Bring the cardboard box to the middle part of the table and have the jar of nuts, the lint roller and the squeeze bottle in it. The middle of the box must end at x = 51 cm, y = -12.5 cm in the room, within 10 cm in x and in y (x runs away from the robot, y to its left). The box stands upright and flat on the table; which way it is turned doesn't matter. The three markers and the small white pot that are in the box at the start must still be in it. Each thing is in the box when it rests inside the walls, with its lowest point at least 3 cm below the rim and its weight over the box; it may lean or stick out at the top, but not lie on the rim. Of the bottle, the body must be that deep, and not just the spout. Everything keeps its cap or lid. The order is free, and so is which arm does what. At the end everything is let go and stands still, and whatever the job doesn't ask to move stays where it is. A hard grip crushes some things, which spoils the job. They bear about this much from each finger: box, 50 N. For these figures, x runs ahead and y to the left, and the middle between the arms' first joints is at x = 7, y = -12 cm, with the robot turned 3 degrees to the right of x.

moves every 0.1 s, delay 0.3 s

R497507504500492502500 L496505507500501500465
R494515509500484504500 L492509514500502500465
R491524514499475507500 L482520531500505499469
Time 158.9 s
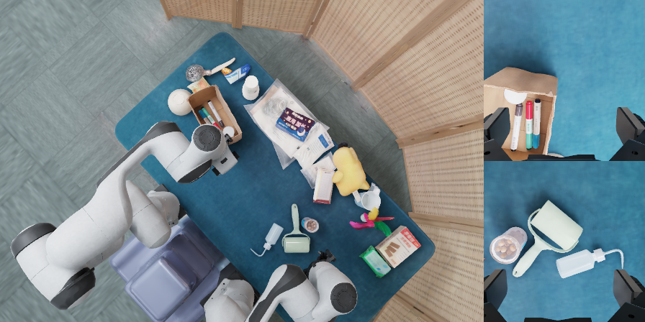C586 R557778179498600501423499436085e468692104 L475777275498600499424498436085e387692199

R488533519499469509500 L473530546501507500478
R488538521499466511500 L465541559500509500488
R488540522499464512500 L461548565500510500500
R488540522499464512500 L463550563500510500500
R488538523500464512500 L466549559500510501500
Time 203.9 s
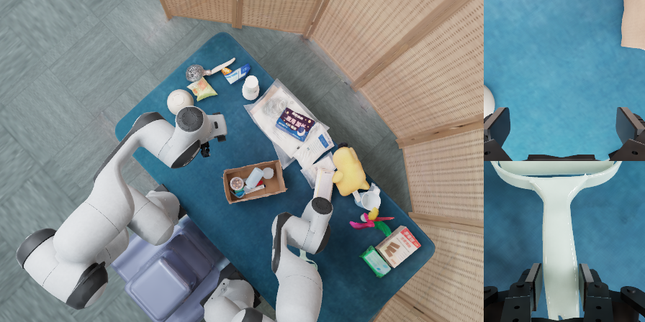C586 R562830190498588453400500505030e515689151 L465783289500600500520500402085e393690198

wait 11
R502500501
R502500501
R499493506502499500490
R495486509504498501490
R488469519508495502490
R481452526512493503490
R474435533516490503490
R469423535518488503490
R464420537519487503490
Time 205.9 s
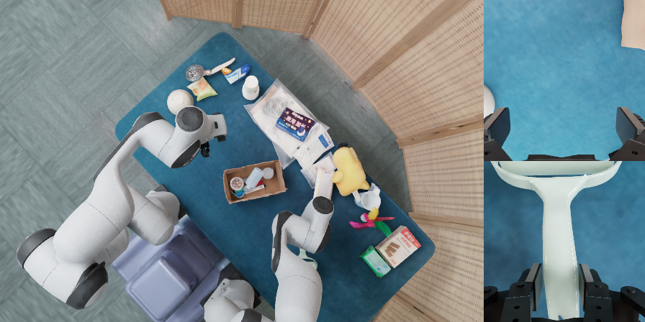C586 R561828193496590456400498504030e513688149 L465783289500600500520500402085e393690198

R461422537519487503490
R457430541519487503490
R455437544519487504490
R452448551520486504490
R451457555520486505490
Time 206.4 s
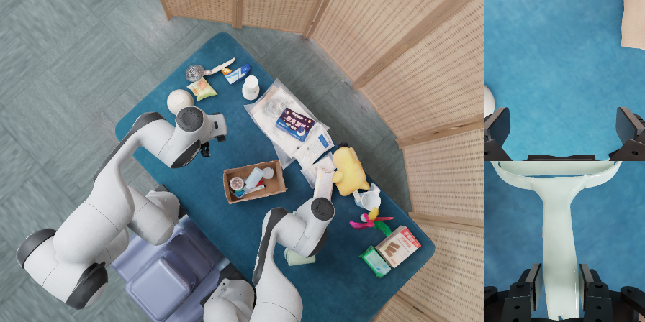C586 R553806209496597476401494491030e499684137 L465783289500600500520500402085e393690198

R449471561521486505490
R450482565521486504490
R450492568520487504490
R449499570518488504490
R451503570518488504490
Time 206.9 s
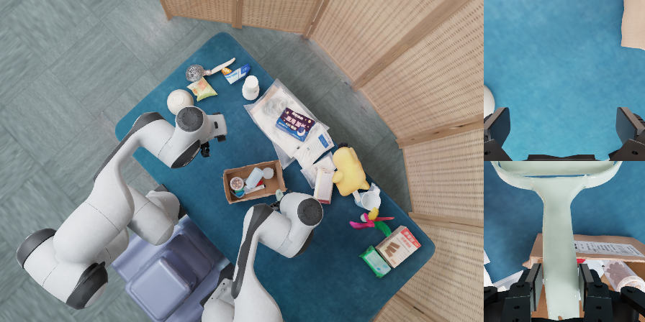C586 R534785233492600505404493472030e490683128 L465783289500600500520500402085e393690198

R454505570518488504490
R462509561516490504490
R470513552515491503490
R485523535510494502490
R497533520506496501490
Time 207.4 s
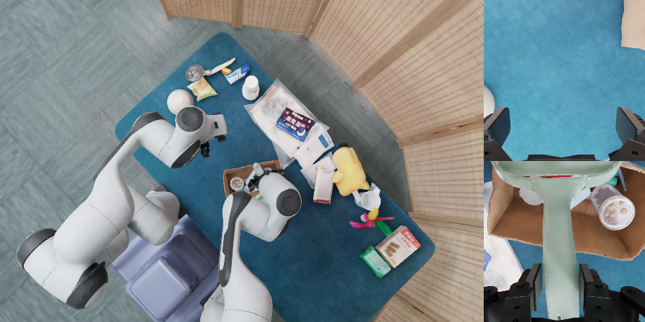C586 R515784258485595527410498457030e493684135 L465783289500600500520500402085e393690198

R505536510503498500490
R508536505
R506529502
R504522500
R502515499
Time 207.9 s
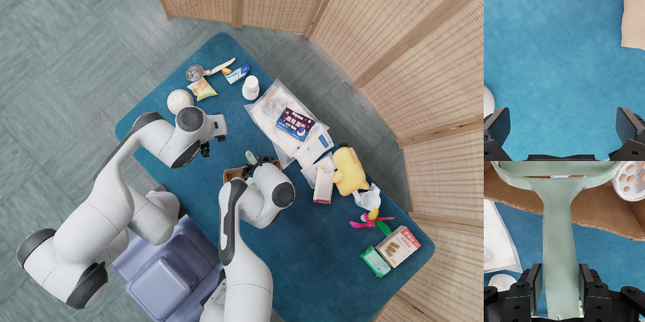C586 R510794269480592534413499451030e497685145 L465783289500600500520500402085e393690198

R501511499
R500507499
R500506499
R499503498502499498530
R499502498502499498530
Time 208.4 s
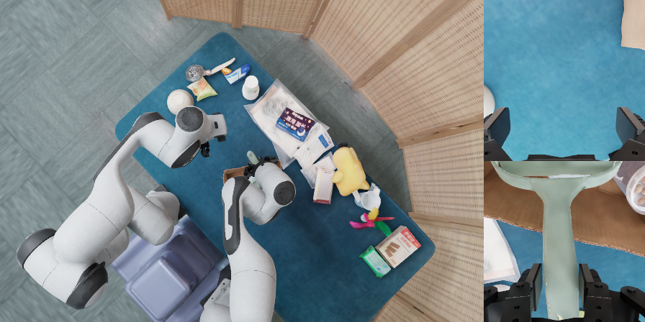C586 R512802269479592534413499451030e500687151 L465783289500600500520500402085e393690198

R499501498502500499530
R498500498502500499522
R498501498502500499513
R498501498
R498501497
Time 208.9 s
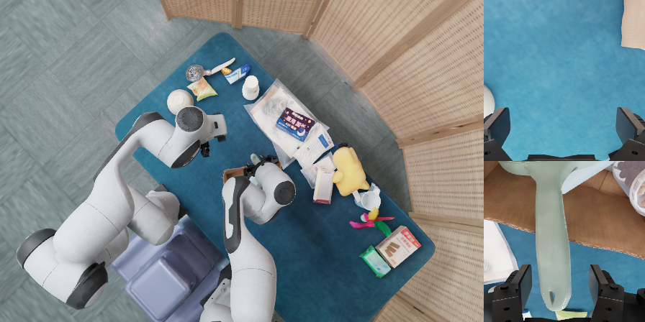C586 R512803269479592534413499451052e500687151 L465783289500600500520500402085e393690198

R499501497
R499499497
R500498498
R501497498
R501497498
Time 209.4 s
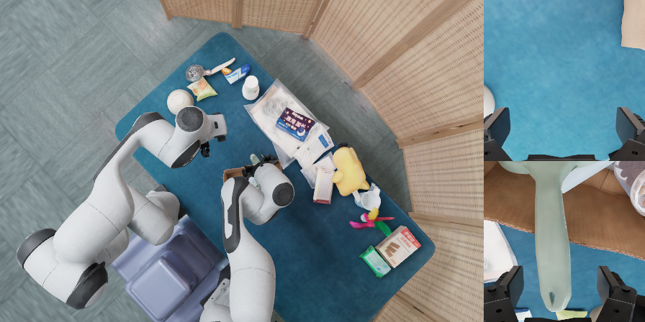C586 R512803269480591536413500451060e500687151 L465783289500600500520500402085e393690198

R501498498
hold
hold
hold
hold
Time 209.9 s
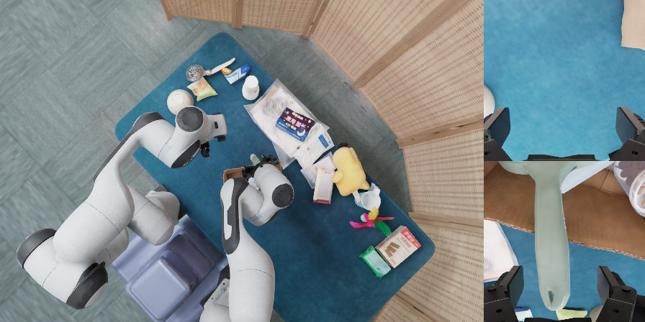C586 R512803269480591536413501451060e500687151 L465783289500600500520500402085e393690198

hold
hold
R501493498499499500525
R502485495499499500525
R508470486499499500522
R513457479499499500512
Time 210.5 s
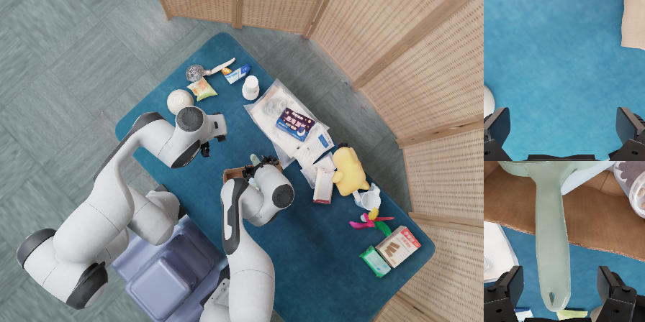C586 R512803269481591536413501451062e499686150 L465783289500600500520500402085e393690198

R525450464494500497500
R535450451489500493500
R543456441485501491500
R547463436483502489500
R545471440483503490500
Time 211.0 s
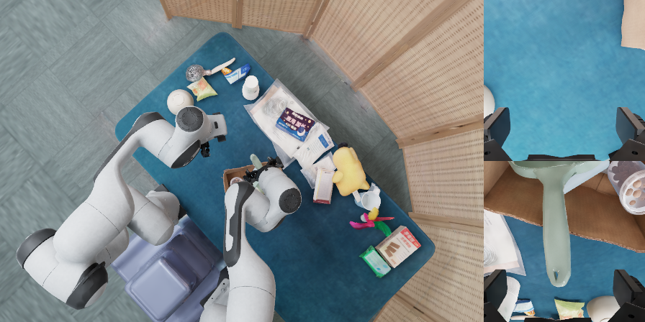C586 R516791264480592534414500449085e496685142 L465783289500600500520500402085e393690198

R542476445484503490500
R536481454486503491500
R532483462487504492500
R525487473490504494500
R520489481491504495500
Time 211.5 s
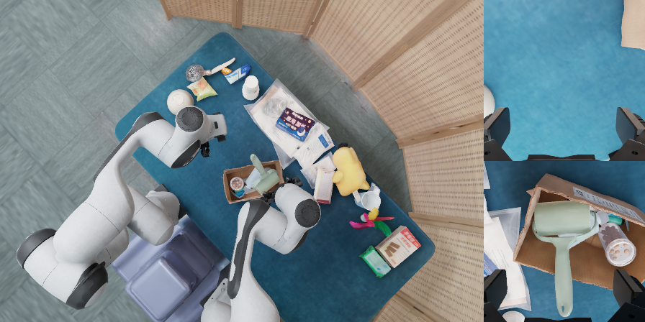C586 R531778243489598518415500447085e490683127 L465783289500600500520500402085e393690198

R515493489493504496500
R511496493495504496500
R510497496496503497500
R509498497496503497500
R509498497496503497500
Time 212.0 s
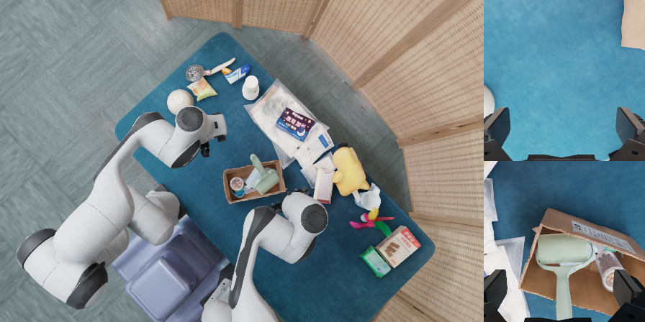C586 R536774235493599510415500448085e488684124 L465783289500600500520500402085e393690198

R509498497496503497500
R507498498497503498500
R505499500498502499500
R502500502
R500501502
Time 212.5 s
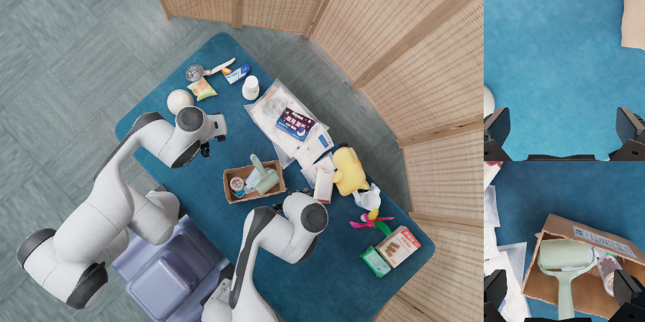C586 R538773233495600508414500449085e488684124 L465783289500600500520500402085e393690198

R499502502
R500502502
hold
hold
hold
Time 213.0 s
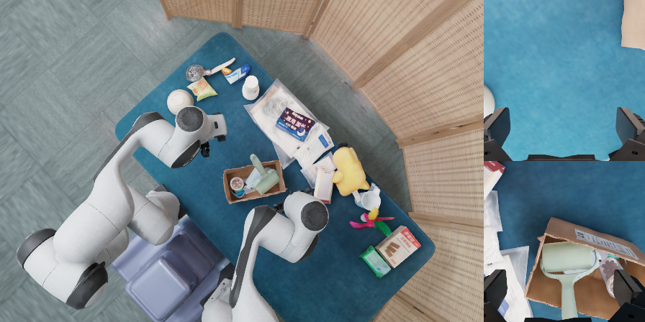C586 R538773233496600507413500450085e488684125 L465783289500600500520500402085e393690198

hold
hold
hold
hold
hold
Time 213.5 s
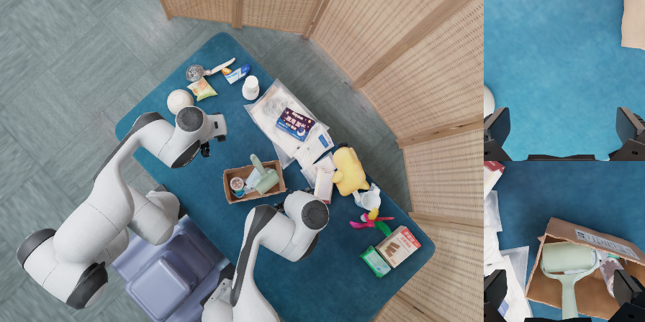C586 R539773234496600507413500450085e488684125 L465783289500600500520500402085e393690198

hold
hold
hold
hold
hold
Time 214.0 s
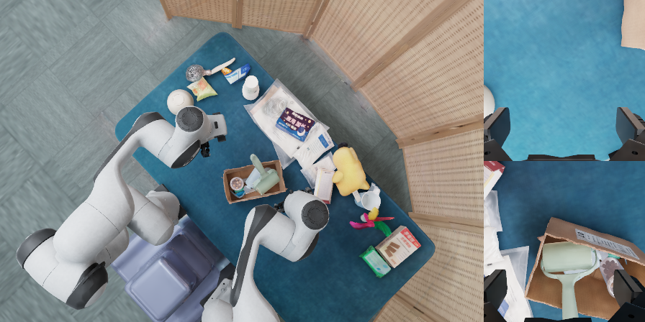C586 R539773234496600507413500450085e488684125 L465783289500600500520500402085e393690198

hold
hold
hold
hold
hold
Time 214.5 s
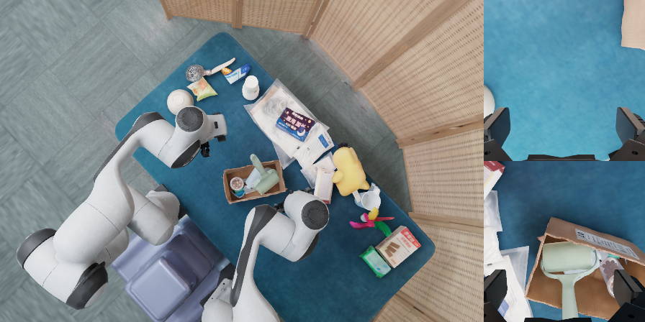C586 R539773234496600507413500450085e488684125 L465783289500600500520500402085e393690198

done
